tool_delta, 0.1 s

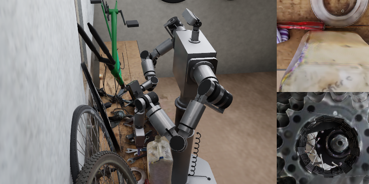R -94 1100 1511, -70 7 -71, -40 -86 31, 73. L -3 1129 1125, -4 100 1, -11 -1 99, 78. Camera 1432, 0 56 83, 100 0 0

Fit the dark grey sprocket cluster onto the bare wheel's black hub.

R500506511499502497459 L500500500500500500500
